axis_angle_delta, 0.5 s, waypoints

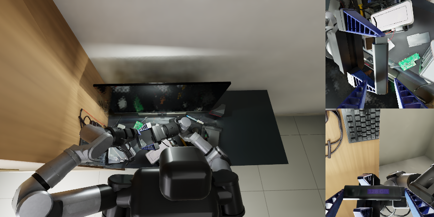R 241 159 358, -33 91 26, -94 -34 0, 92. L 259 175 370, 15 -42 -90, -33 83 -44, 44. Camera 67 40 1253, 37 -1 -93, -3 -100 0

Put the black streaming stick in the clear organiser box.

right position: 0.0 0.0 0.0; rotation: -0.77 0.00 0.64 0.1; gripper: 5.2
left position: 0.0 -0.1 -0.4; rotation: -0.20 0.29 0.94 0.3; gripper: 0.0
